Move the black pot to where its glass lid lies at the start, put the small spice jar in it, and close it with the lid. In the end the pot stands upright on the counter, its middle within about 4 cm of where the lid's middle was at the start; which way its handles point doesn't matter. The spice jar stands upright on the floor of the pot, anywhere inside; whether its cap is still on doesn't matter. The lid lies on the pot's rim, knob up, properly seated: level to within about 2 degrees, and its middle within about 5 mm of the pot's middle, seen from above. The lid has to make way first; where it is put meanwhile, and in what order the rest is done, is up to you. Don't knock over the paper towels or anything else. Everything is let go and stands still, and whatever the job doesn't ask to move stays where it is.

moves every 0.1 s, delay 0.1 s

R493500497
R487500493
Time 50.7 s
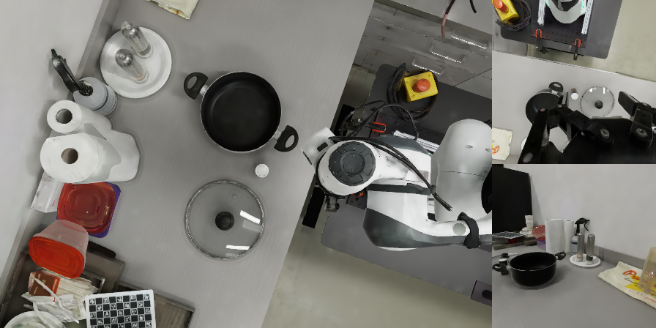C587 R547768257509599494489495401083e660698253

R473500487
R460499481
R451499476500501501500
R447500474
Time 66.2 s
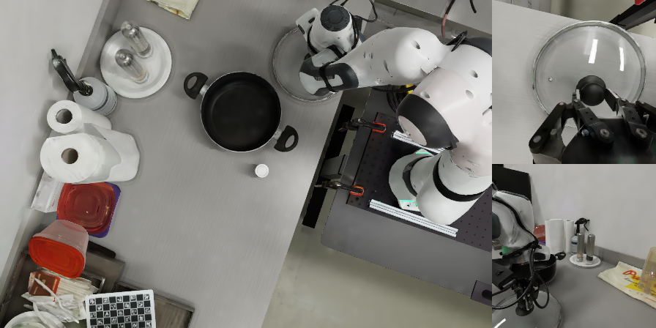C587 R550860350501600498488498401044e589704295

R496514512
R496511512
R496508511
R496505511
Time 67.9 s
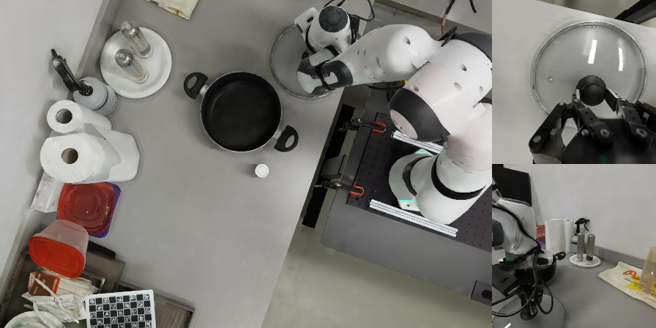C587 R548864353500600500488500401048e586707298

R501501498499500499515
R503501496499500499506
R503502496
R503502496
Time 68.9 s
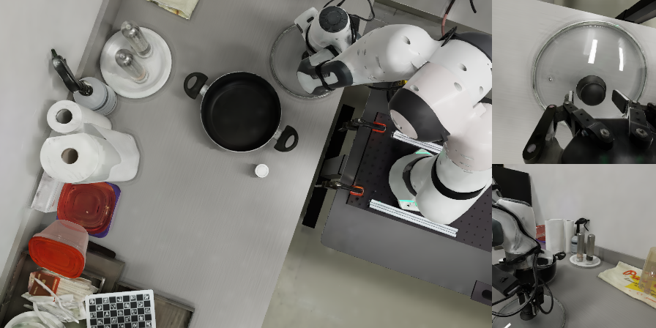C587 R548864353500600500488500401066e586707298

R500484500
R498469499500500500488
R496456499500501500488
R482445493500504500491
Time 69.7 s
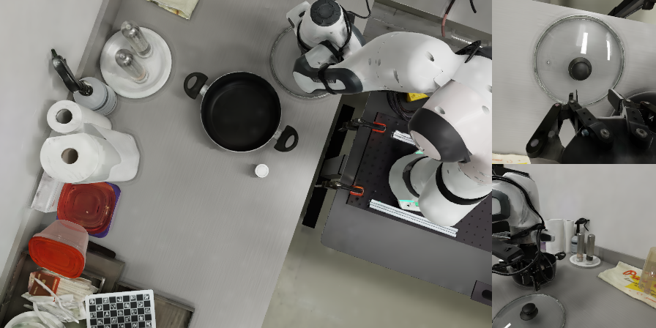C587 R539847349499600499484499401054e592700288

R458488484501508499500
R457493486501508499500
R456496488501508499500
R456500489501507498500
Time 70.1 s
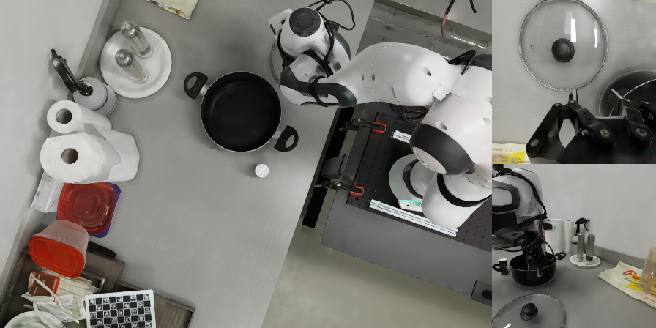C587 R527842342499600499477499403054e591699284

R459502491500506498500
R464503493500505498500
R469504496501505498500
R474503498501504499500
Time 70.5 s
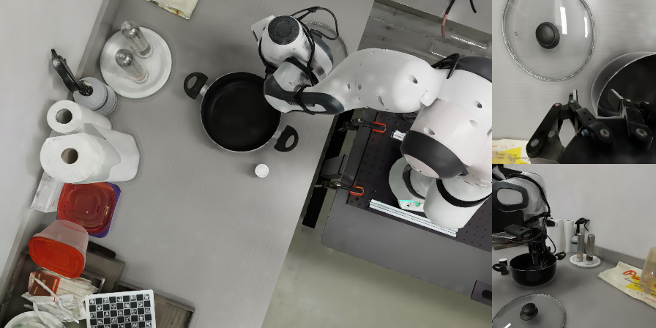C587 R516841337499600499473499404054e587700283

R480503499501503499500
R483502500501503499500
R485501500501503499500
R485501500
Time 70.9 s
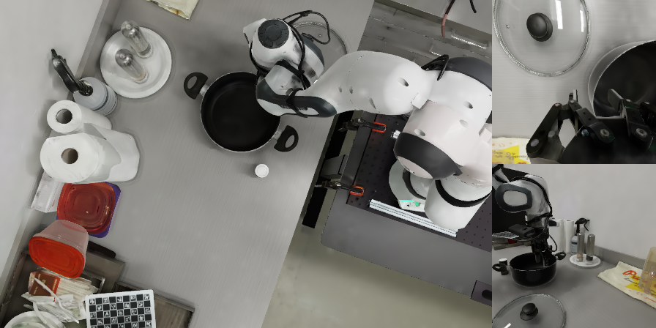C587 R511842336499600499470499404054e584702283

R486501500
R486501499
R486501500
R489501500
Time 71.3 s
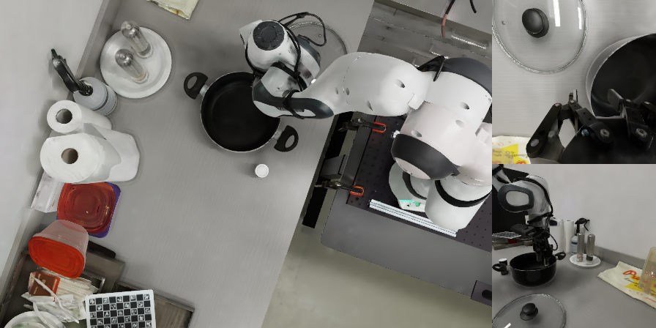C587 R508842335499600499470499405054e583702283

R491501502
R494501502
R495501503
R495501503
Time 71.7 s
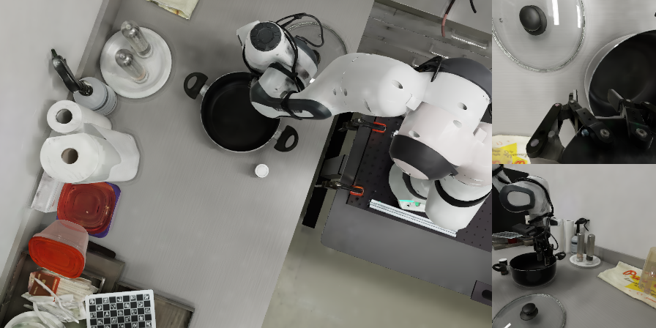C587 R507842334499600499470499405054e582703283

R495501503
R495501502
R496501501
R498501501
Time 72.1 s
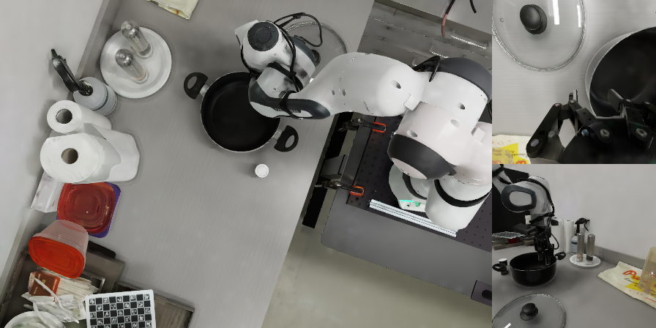C587 R506842335500600500469500405054e581703283

hold
hold
hold
hold
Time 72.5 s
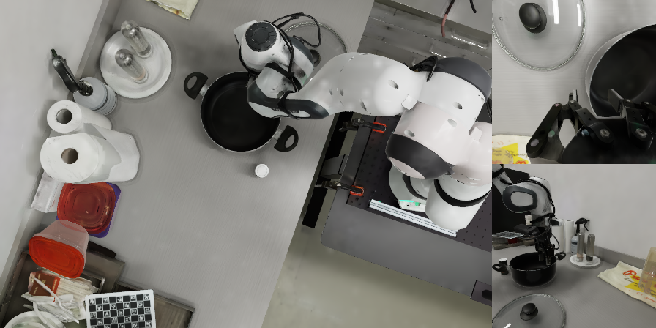C587 R505842335500600500469500405054e581704283

R500503500
R500507501
R499518502
R497529503
R496534504
R494536504
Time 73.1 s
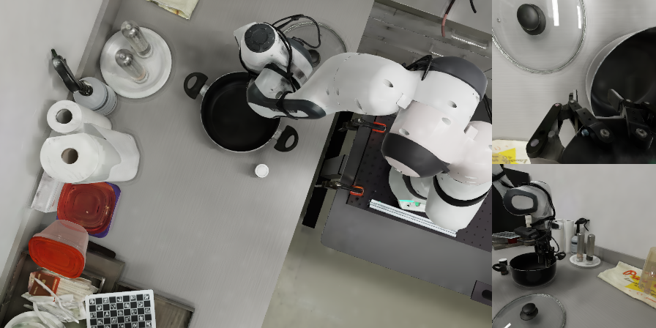C587 R506846335502600500469500405054e579705284

R493531504
R493524504500501503500
R493515504500501503500
R493509504500501504500
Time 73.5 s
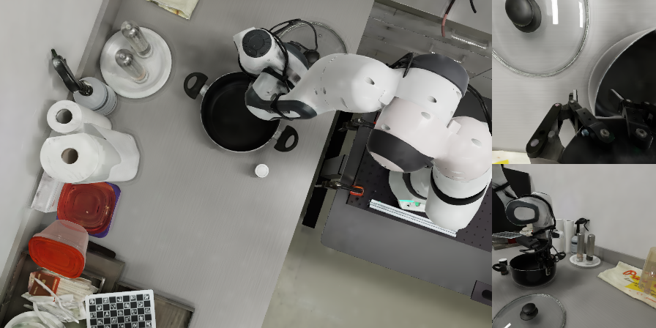C587 R506855335504600500469501405054e574710286

R493505503500501504500
R494503503500501504500
R495502502500501504500
R495502502500501504500
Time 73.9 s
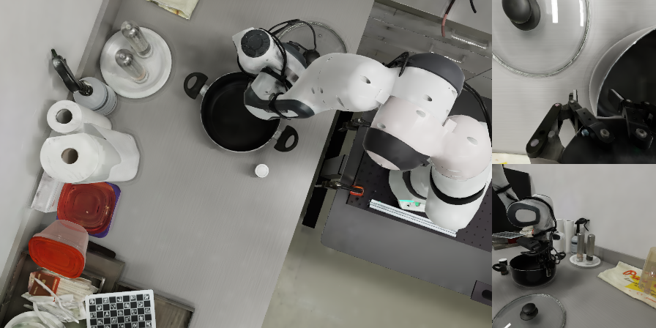C587 R506857335504600500469501405054e573711287

R495502502500501504460
R495502502500501504460
R497502502500500503460
R499502501500499502460
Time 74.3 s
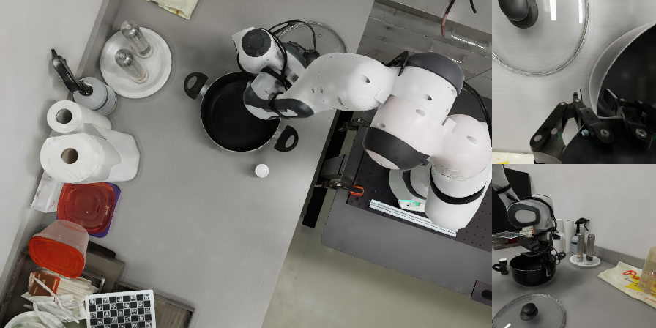C587 R505857335502600500467500405036e573711288

R500501500500499501469
R501500499500499501479
R501499499500499500488
R502499500
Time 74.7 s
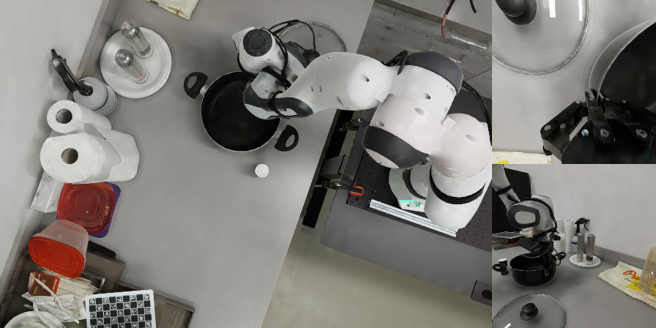C587 R504857336500600499468499405004e572712288

R502499500
R502499500
R502499500
R502499500
R502499500
R502499500
R502488500
R502477500
R502466500
R503456500
R504453499
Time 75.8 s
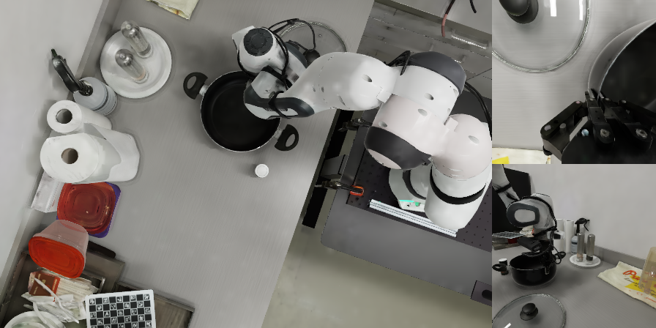C587 R504855336499600500469500405004e574710287

R504452498
R502460496
R501468494
R501475494
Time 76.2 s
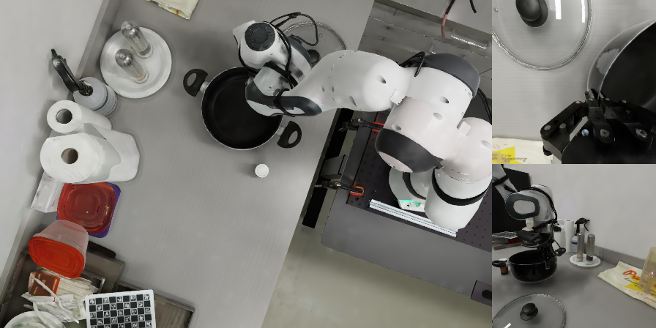C587 R505848337499600501470500405004e577707286

R501479494
R500481495
R499480496
R499481497
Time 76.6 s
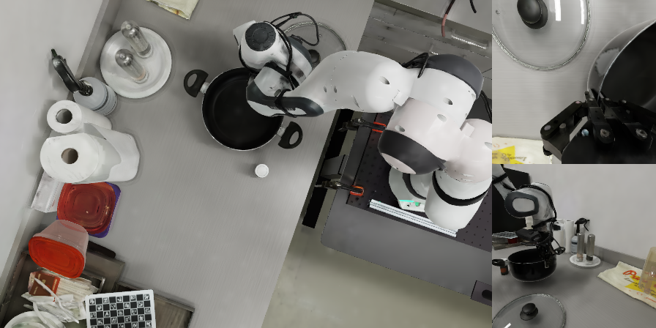C587 R505846336500600500470500405004e579706285

R499485498
R499492499
hold
R500504500
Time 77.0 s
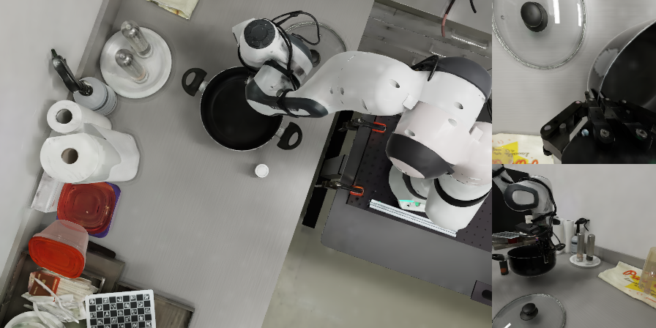C587 R505841336500600500469500405004e581704284

R500505500
R500505501
R499505501
R498504501
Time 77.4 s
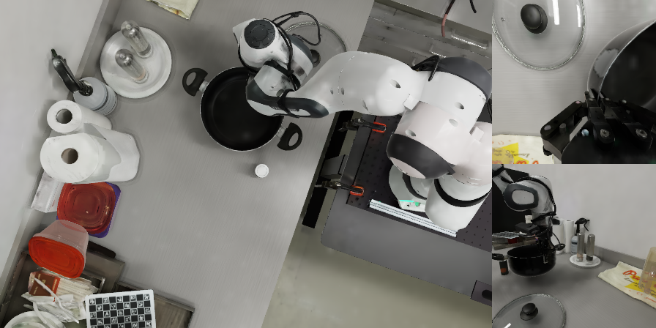C587 R505841335501600499468500405004e581703283

R498500501
R497495502
R497482500
R497470498
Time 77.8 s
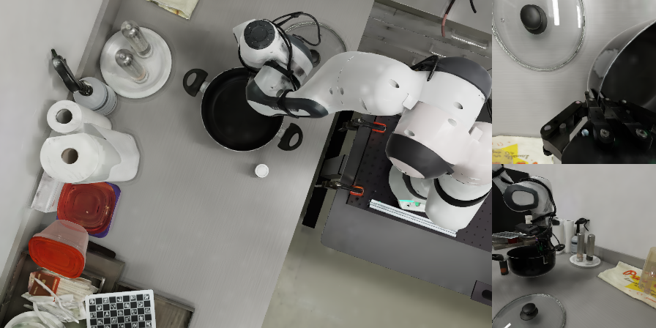C587 R505842335501600499468500405004e581703283

R496453485
R495439472
R494445460
R495456452
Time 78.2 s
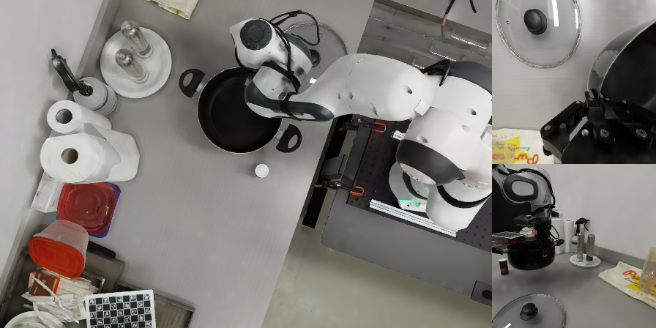C587 R503832332501600500468500405004e585700280

R498470449
R501484448
R501491449
R500494450
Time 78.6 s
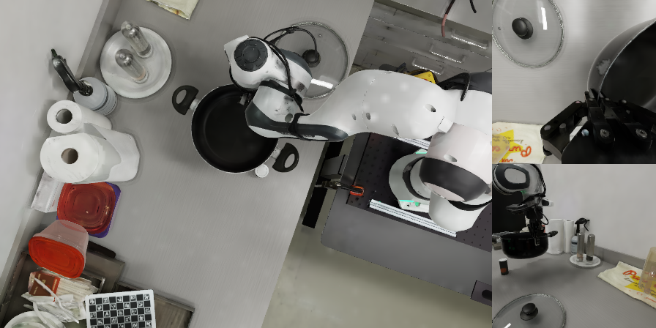C587 R501824317501600500468500405004e591696274

R498494450
R496493451
R495492451
R494492451
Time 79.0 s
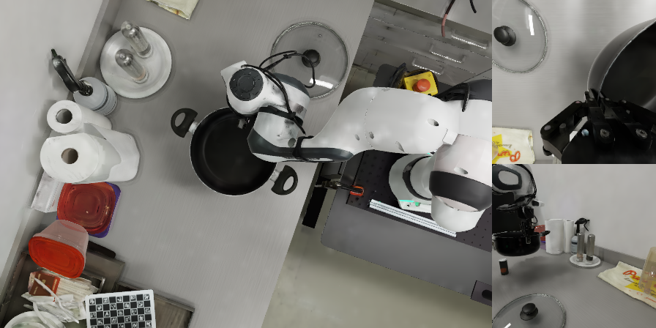C587 R500824302503600499468500405004e593695271

R493492452501500503497
R493492452501500503497
R493492452500500503497
R492493452500500504497
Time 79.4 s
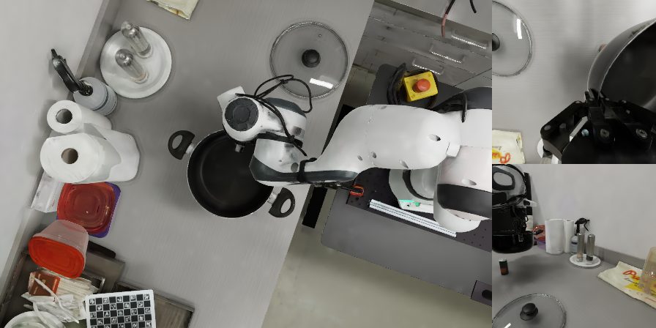C587 R499824287503600500469501405004e594694268

R492493453500500504497
R491495453500500504497
R491497453500500504497
R490498454500500504497
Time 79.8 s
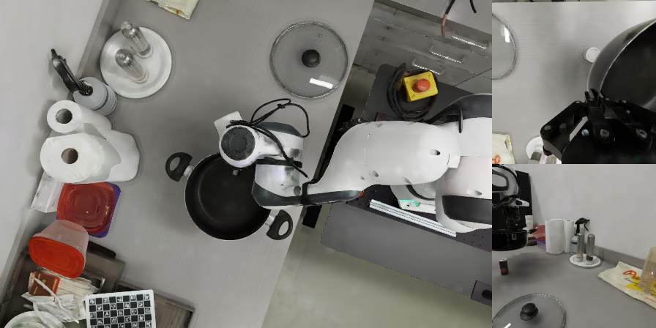C587 R497824273504600500469501405004e594694265

R490510459500500504497
R489522465500501504497
R488532470500501504497
R488542478500500504497
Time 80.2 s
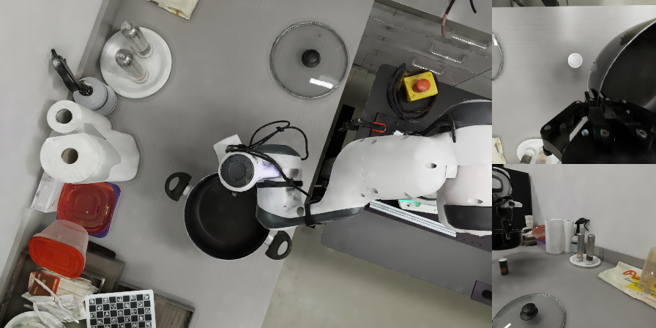C587 R497826260503600500468501405004e592694262

R488548483500500503497
R488550487499500503497
R488536491499500504497
R487532493499500504497
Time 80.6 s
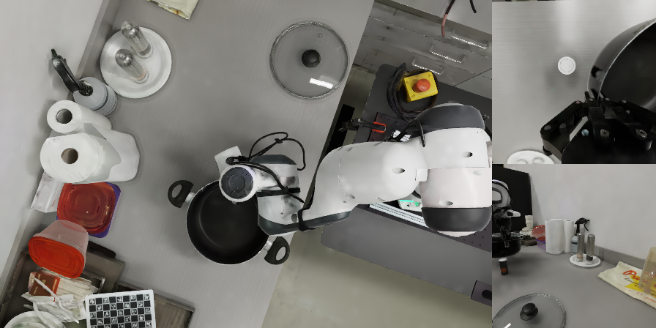C587 R497840256504600501468502405004e584698262

R487527495499500504497
R486524496499500504497
R486523496499500504497
R486520496499500504497
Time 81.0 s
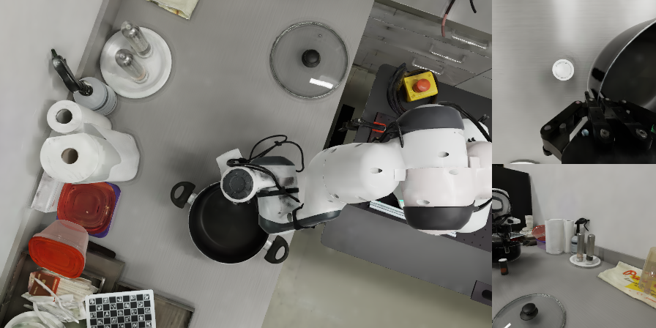C587 R497849255504600500468502405004e578702262

R486517497499500504497
R486511497500500504497
R487509497500500504497
R488508497500500504497
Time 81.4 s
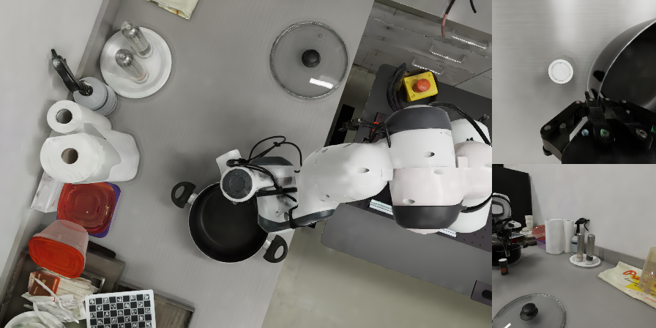C587 R497853255504600500468501405004e574704262

R489511497500500504497
R490514498499500504497
R491516498499500503497
R492514498
